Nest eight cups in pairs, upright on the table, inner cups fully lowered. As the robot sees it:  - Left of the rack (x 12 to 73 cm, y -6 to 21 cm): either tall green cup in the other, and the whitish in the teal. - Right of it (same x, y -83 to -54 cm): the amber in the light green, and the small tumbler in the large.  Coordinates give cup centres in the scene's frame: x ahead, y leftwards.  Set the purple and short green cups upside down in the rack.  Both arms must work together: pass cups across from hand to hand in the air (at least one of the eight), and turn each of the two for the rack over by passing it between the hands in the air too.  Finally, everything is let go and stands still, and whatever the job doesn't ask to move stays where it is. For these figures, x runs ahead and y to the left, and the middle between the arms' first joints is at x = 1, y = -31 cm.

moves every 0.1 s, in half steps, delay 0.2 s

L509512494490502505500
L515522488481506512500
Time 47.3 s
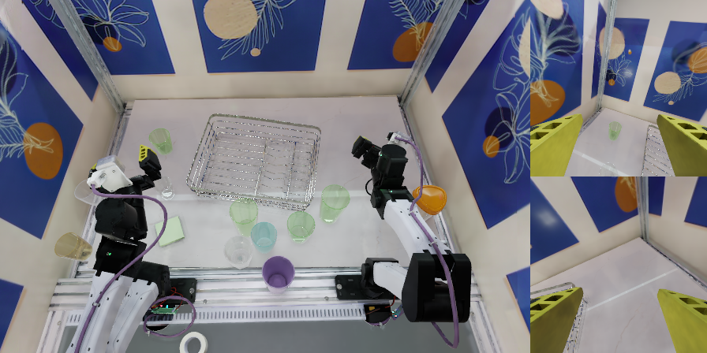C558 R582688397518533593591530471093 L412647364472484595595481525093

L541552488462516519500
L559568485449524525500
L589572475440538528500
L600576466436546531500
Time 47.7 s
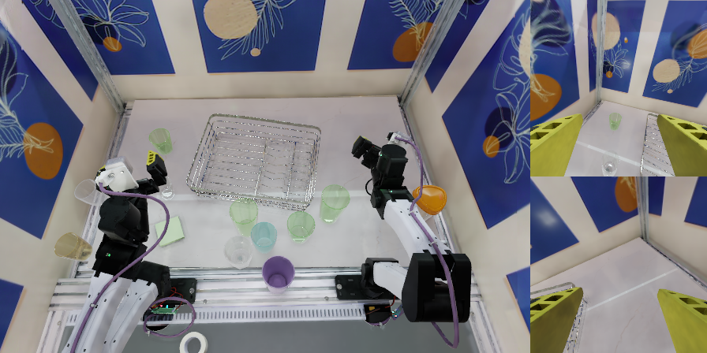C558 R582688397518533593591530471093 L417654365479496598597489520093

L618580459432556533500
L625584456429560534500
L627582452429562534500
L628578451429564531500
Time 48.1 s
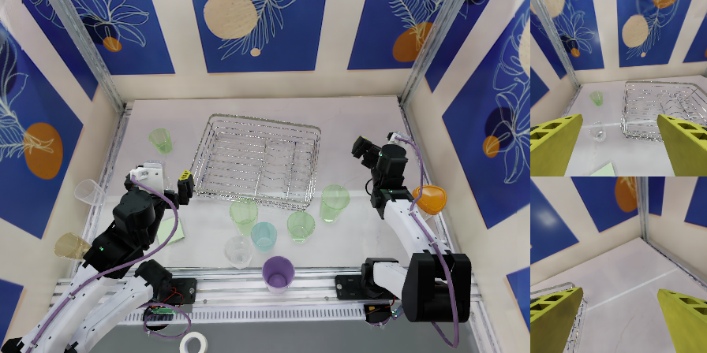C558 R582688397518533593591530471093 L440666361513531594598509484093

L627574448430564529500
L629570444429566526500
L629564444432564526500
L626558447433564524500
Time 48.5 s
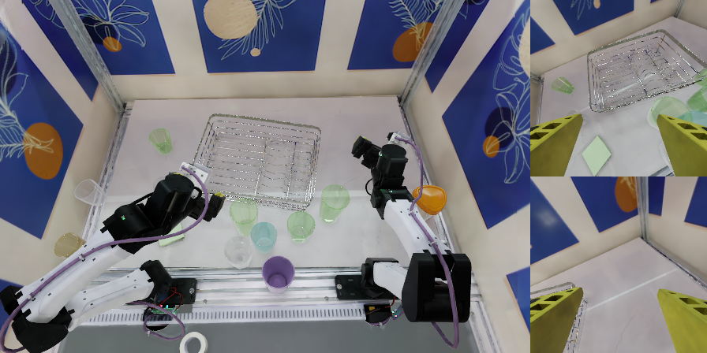C558 R582688397518533593591530471093 L459679357528563573587515453093

L608544457445554520500
L588528465455544515500
L562514477471532508500
L545504485482522505500
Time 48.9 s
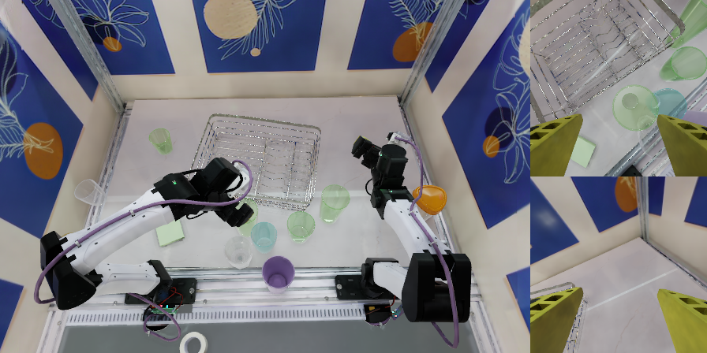C558 R582688397518533593591530471093 L479692353531588536568506427093

L525496487489514503500
L515488488494510501500
L507486488496508500500
L505488489498506499500
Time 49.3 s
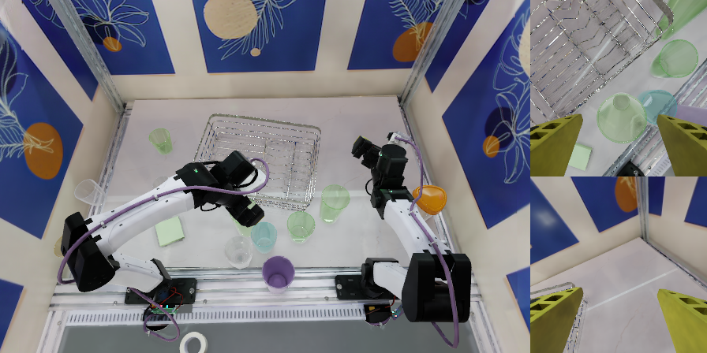C558 R582688397518533593591530471093 L484694353531591527563502423093

L505488489498506499500
L506488490498506499500
L505488492
L503492495
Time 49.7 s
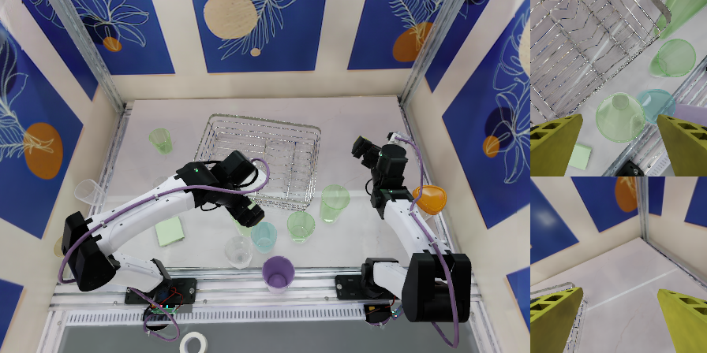C558 R582688397518533593591530471093 L484694352531591526563501422093

L500498496
hold
hold
hold
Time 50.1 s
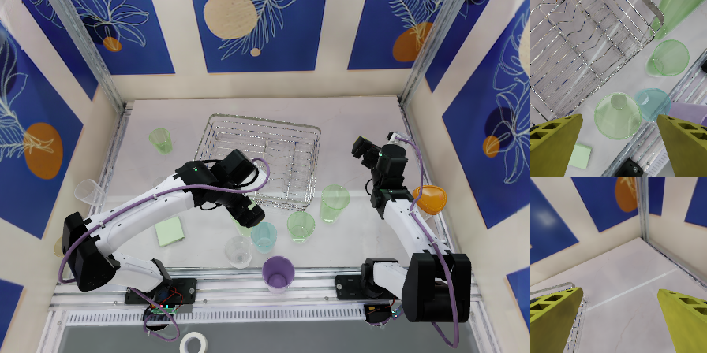C558 R582688397518533593591530471093 L485692351532591525561501421093

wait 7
L498508503502500497500
L494516506503500495500
L490532501501500498500
L487544499
L489534498
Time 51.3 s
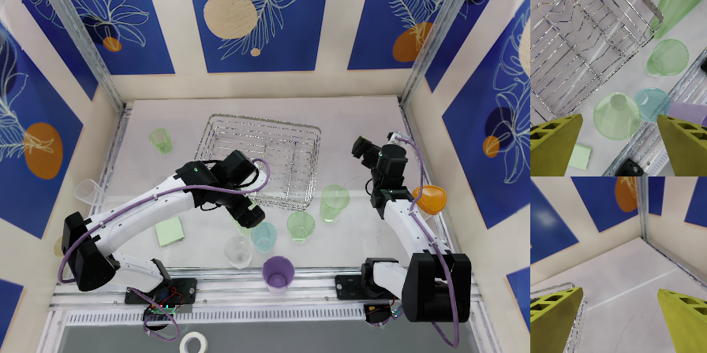C558 R582688397518533593591530471093 L485693351532591525560501420093

L493518503
L497504505
L497500505
L495504504
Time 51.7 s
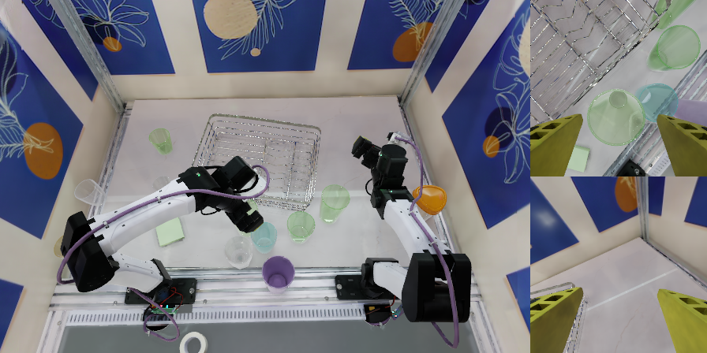C558 R582688397518533593591530471093 L484698350531592524560501420093

L493506503
L493504503
L495502504
L500500504
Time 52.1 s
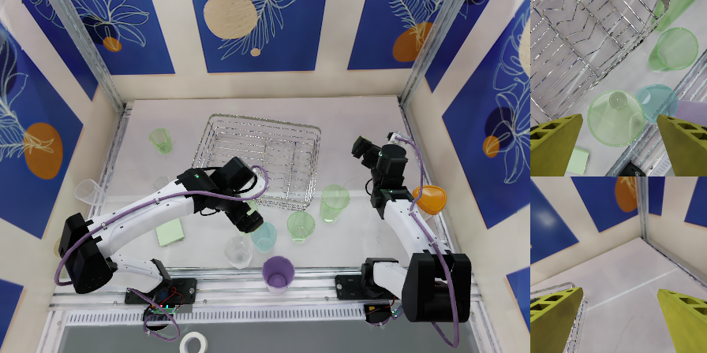C558 R582688397518533593591530471093 L484698350532591525560501420093

hold
hold
hold
hold
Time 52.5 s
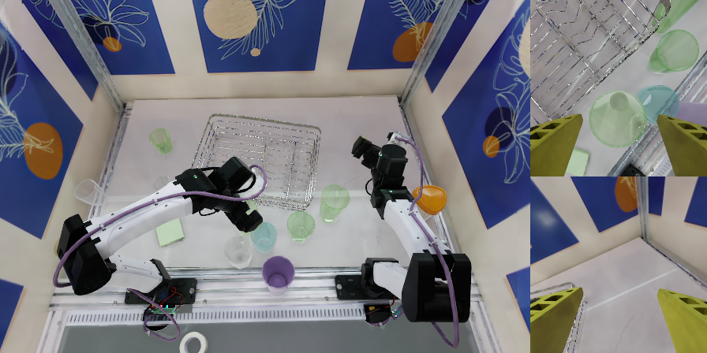C558 R582688397518533593591530471093 L484698350533591525560501420093

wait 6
L500504500
L500508500
L502514504
L506516506501500498500
L507524507
L506530506
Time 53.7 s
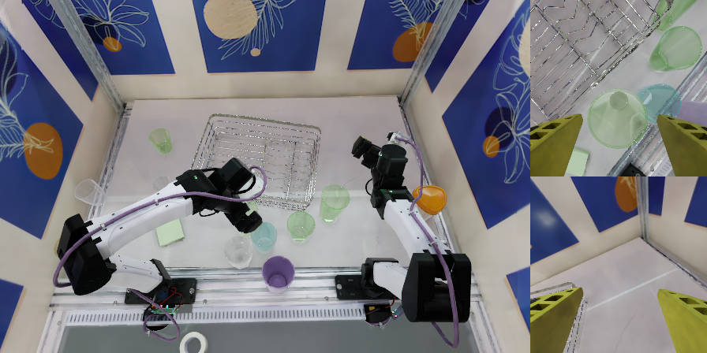C558 R582688397518533593591530471093 L483699350532591525560501420093

L503526502500500500500
L502518501
L505508503
L505504503
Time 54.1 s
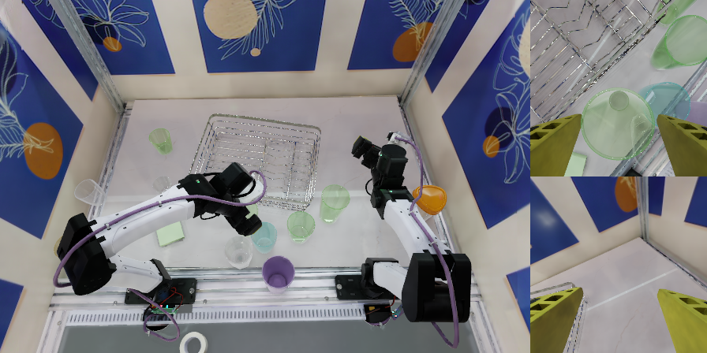C558 R582688397518533593591530471093 L483704350532592525560501420093

L505500503
L505500503
L503500502
L503500502
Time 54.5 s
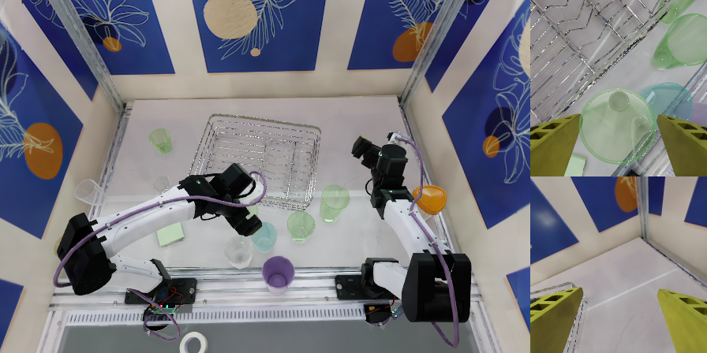C558 R582688397518533593591530471093 L483705350532591525560501420093

hold
hold
L502502501499500502460
L502502501499500502460
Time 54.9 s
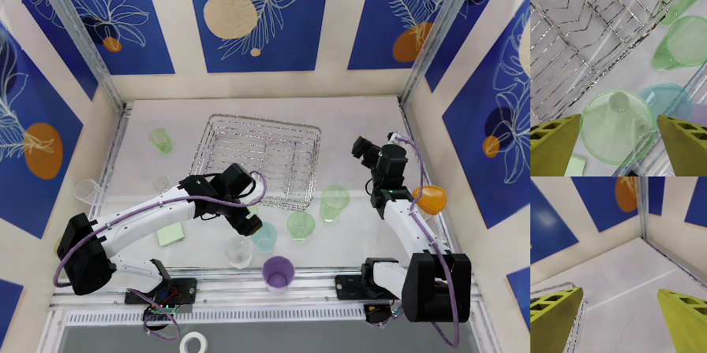C558 R582688397518533593591530471093 L483705350532591525560501420093

L500502500499500502460
L500502500499500502460
L502502501499500502460
L498494499
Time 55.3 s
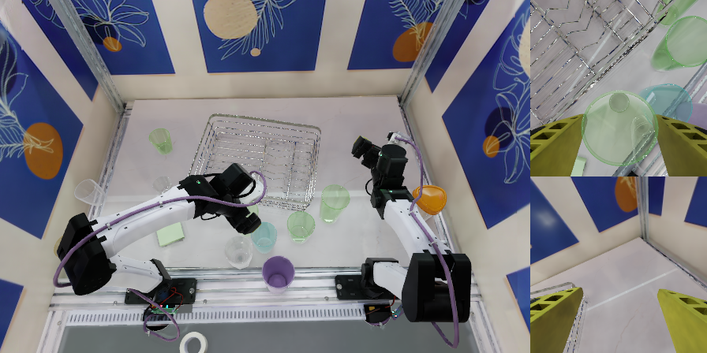C558 R582688397518533593591530471093 L483704350532591525560501420082

L497488498
L484476492498502503490
L474464486494504506490
L454432478493504507490
L442400475494504506490
L420366480496498502490
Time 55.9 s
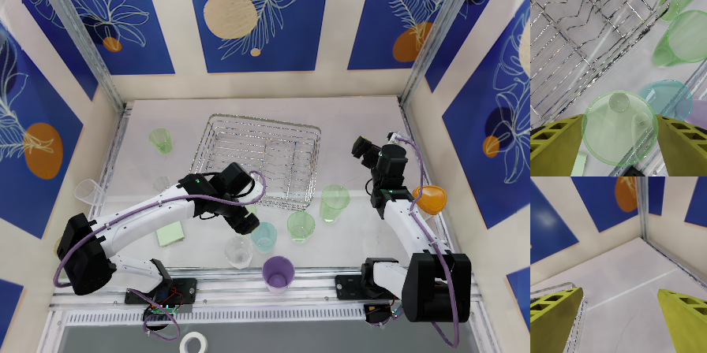C558 R582688397518533593591530471093 L480703349529593522560500420082

L399348481498492499490
L372360493500480500490
L356380499497472501490
L346414516496464502490
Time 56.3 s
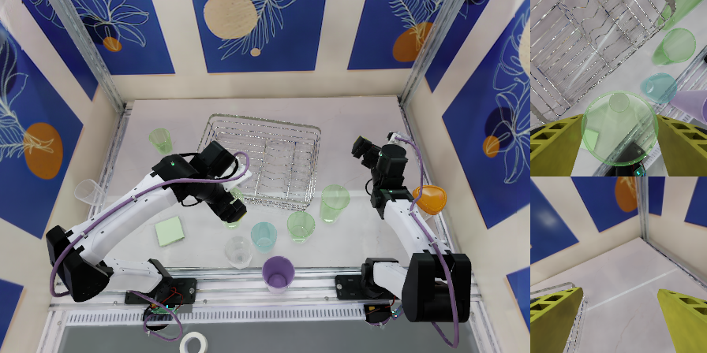C558 R582688397518533593591530471093 L471685352530592525565500424082

L346432531493460503490
L344446549500454500490
L348450565504452498490
L345468582508446498490
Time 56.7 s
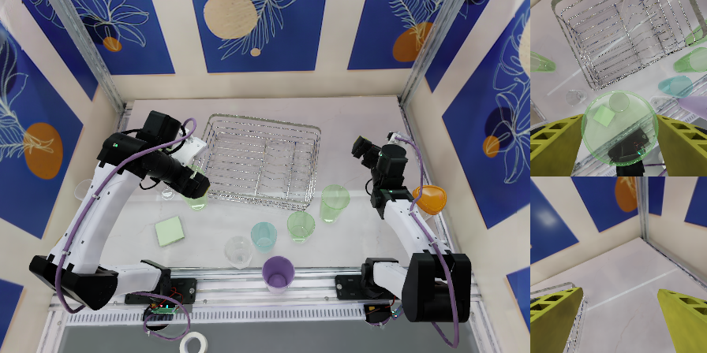C558 R582688397518533593591530471093 L445670361522592533583500445082

L340478593512442500490
L343496600513440501490
L344504612517438503490
L352520619518440505490
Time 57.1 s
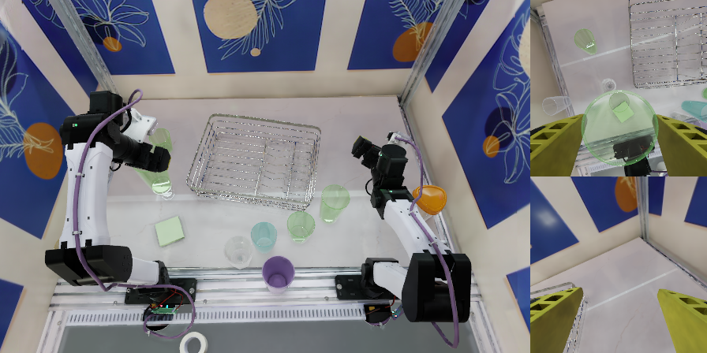C558 R582688397518533593591530471093 L417669374509592538598500478082

L353530625518436505490
L361546623517438506490
L368556623516438508490
L390570611515446507490
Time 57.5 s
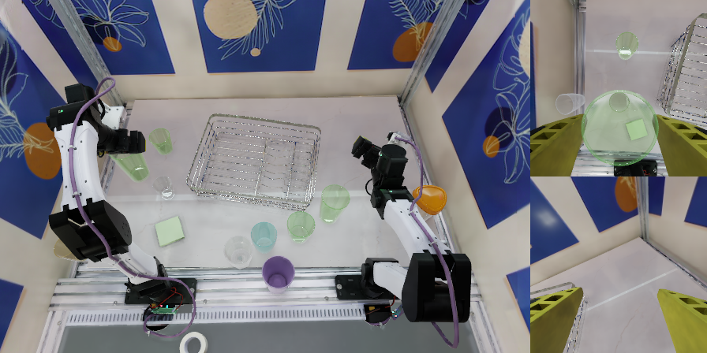C558 R582688397518533593591530471093 L394678390498592538600499508082

L408580598512454507490
L433570576510466506490
L452564557510474506490
L472540530508484505490
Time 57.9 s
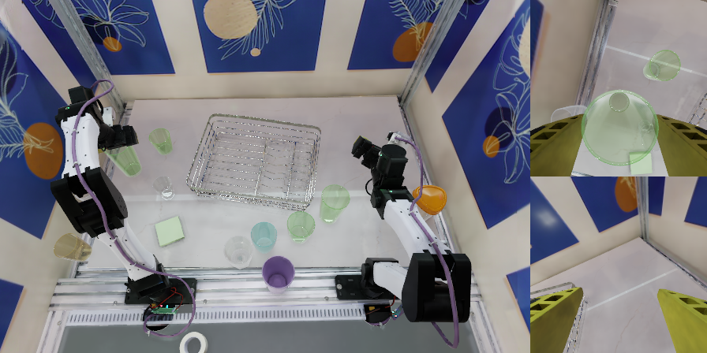C558 R582688397518533593591530471093 L379697406489593536595499532082

L484522511508492505490
L490508505506494506490
L489504503506494506490
L489494503506494506490
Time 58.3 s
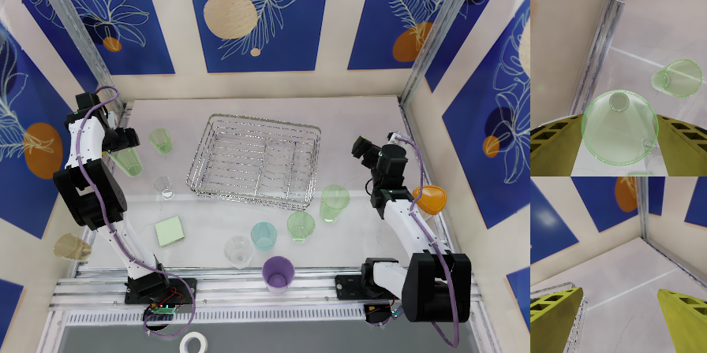C558 R582688397518533593591530471093 L377705409488593536594499535082

L490492501504494505490
L492494497502494504490
L493496496502494504490
L493496496502494504490
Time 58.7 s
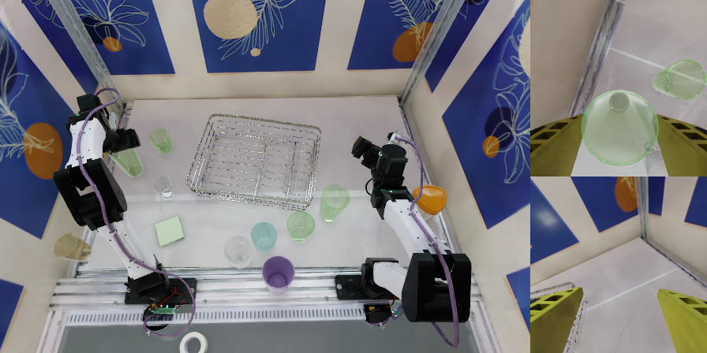C558 R582688397518533593591530471093 L377705409487592537594499535082

L493494496502494504490
L494494494502494504490
L493494493501494503490
L494494494501494503490
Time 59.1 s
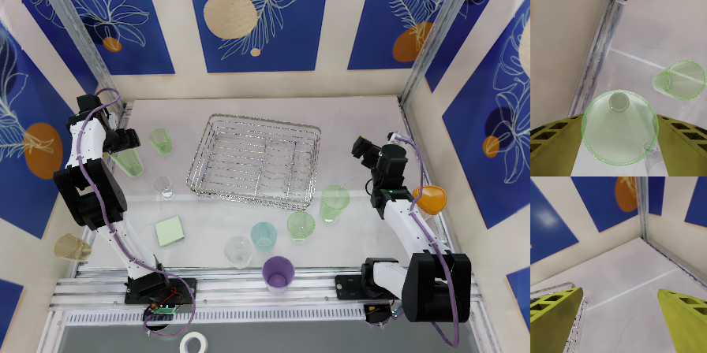C558 R582688397518533593591530471093 L377705410487592537594499535082

L494494494
L494494494
L496496495
L496496495
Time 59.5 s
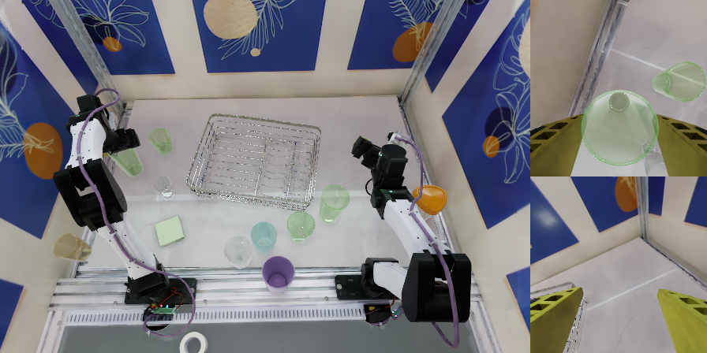C558 R582688397518533593591530471093 L377705410486592538593499537082

L498496496
L498496496
L499496497
L499496497
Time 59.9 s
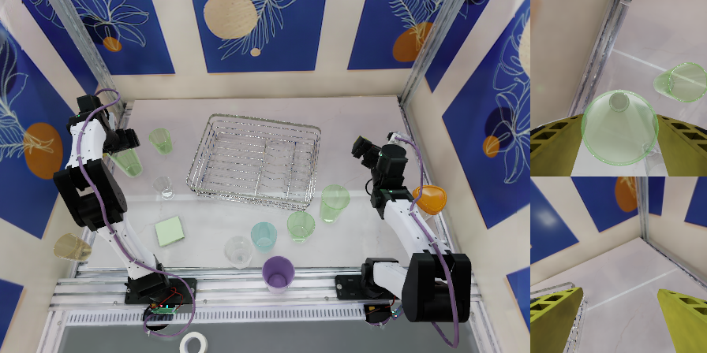C558 R582688397518533593591530471093 L376705409485592537593500538082

L501496498
L503496499
L503496499
L503496499
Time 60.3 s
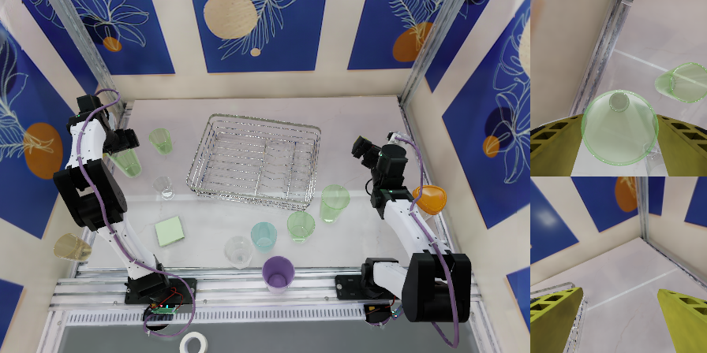C558 R582688397518533593591530471093 L376705409485592537592500538082

L503496499
L503496499
L503496499
L502496501
hold
L501496503
L501496503
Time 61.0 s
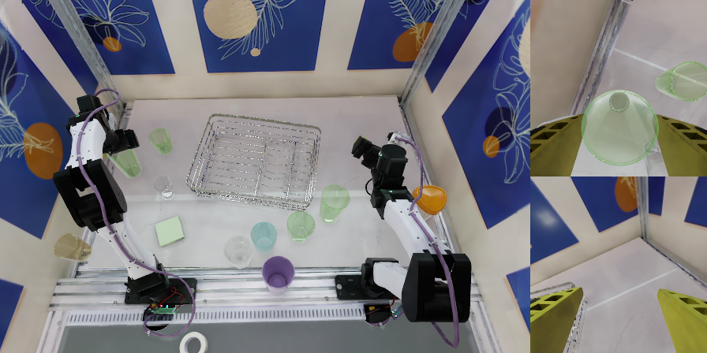C558 R582688397518533593591530471093 L376705409485592536592500538082

R500498488494490491500 L502494501500502500514
R502494475486480484500 L503492499498502499512
R522484450478470472500 L509476494498502499511
R540468433476464463500 L513460491497504498500
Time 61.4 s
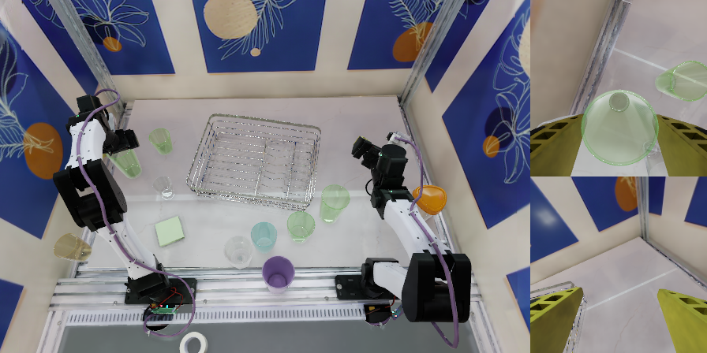C558 R583690396517536592592527472093 L376705408485592536592500538091

R555450431480466461500 L523424493501508498500
R559446433482468461500 L533398492504512498500
R549456453488478471500 L578404478503522495500
R539460468494488480500 L619422461500532493500
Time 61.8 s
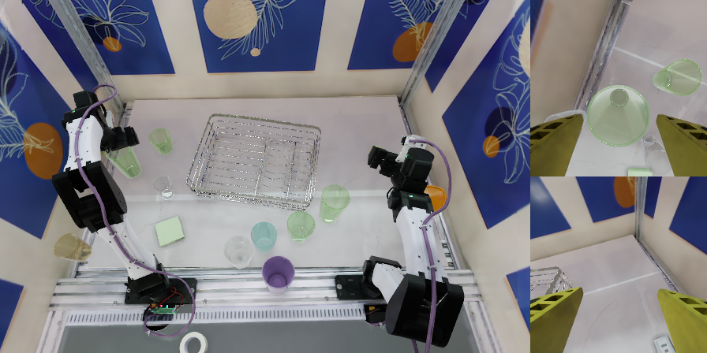C558 R594685387516542589597512477093 L377698407485592535593500538092

R513470487497490489500 L659442454498540492500
R499472494503490492500 L677452455499542490500
R494472498503492495500 L676468453498542492500
R496474500505494496500 L668476454498540492500
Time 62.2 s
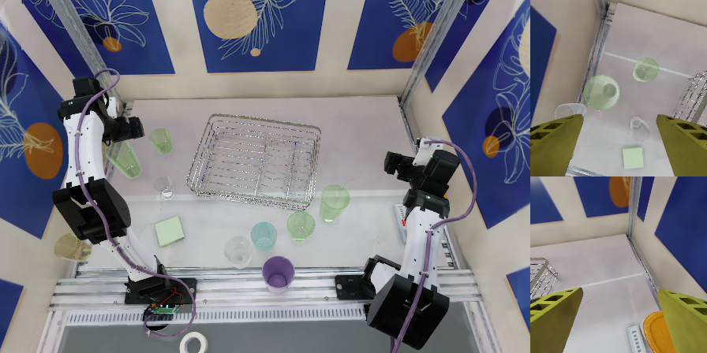C558 R601682382518545588598502479093 L392681402489590543597500525092

R497472501505496496500 L666482458500538493500
R499470502505496496500 L665484462502538494500
R499472502505496496500 L671488466504536493500
R500482500 L672488471507536493500
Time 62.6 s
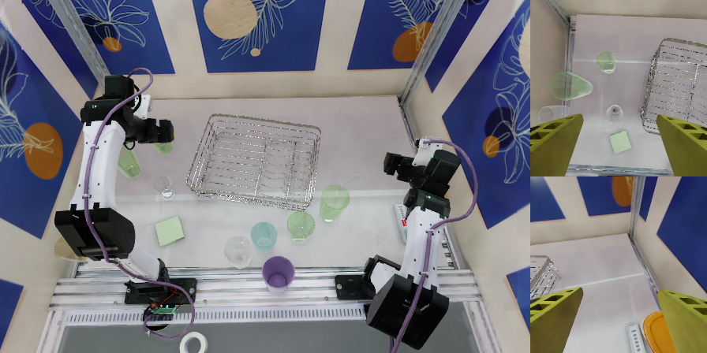C558 R601682382516545588598501481093 L419672395501588548600499501092

R498494499 L676502476504536493500
L675512485503534495500
L678514487508534495500
L683512487510534495500
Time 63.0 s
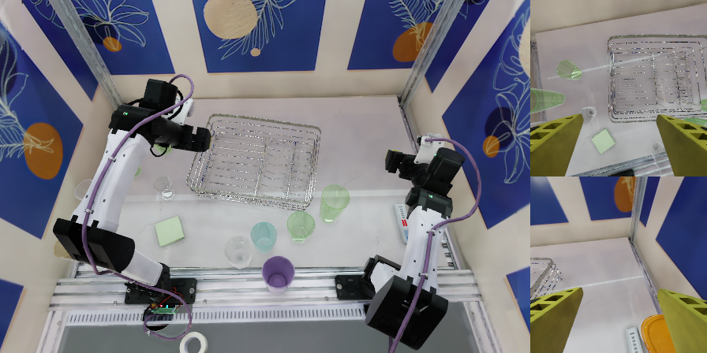C558 R601679382515543589599500483093 L451668387518585549596496472092

L689516489510536495500
L692524488510538495500
L696524486513538494500
L698522483515540491500
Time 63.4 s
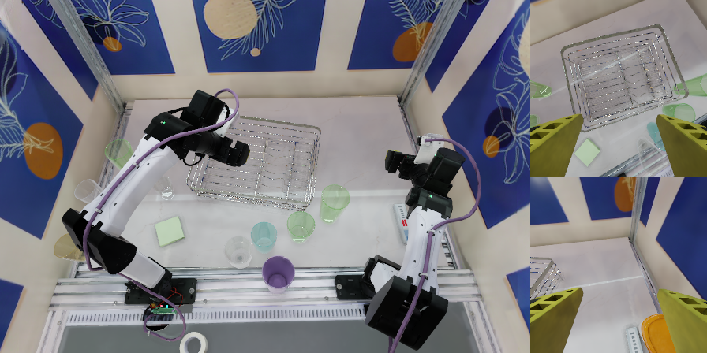C558 R601679382515543589599500483093 L479669379531584545586496449092

L701524477516542489500
L702530476515542488500
L704540472514544490500
L703546470514546490500
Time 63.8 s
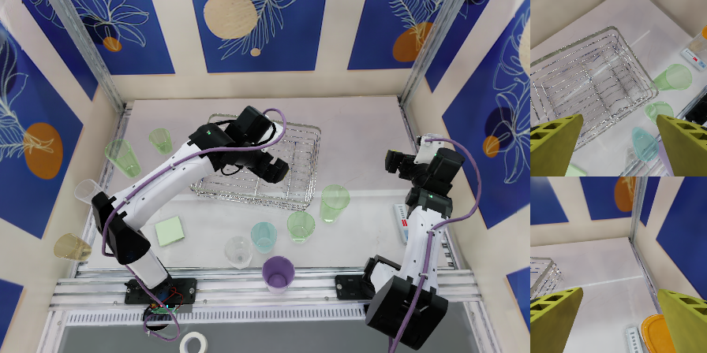C558 R601679382515543589599500483093 L506674372543582539571497430092

L697556465514544490500
L693564460511544490500
L664564464509538494500
L641560468506532494500
